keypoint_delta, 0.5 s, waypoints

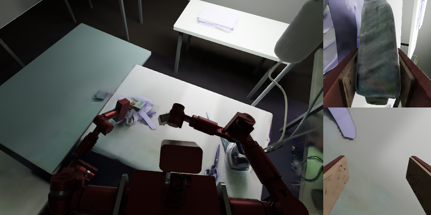R 66 991 464, -11 98 18, 96 6 27, 53. L -177 1031 606, 53 54 65, 34 -84 42, 27. Camera 1142, 2 87 50, 100 -2 0

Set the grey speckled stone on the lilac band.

R500500500496500499504500501 L500506500491523489509477512
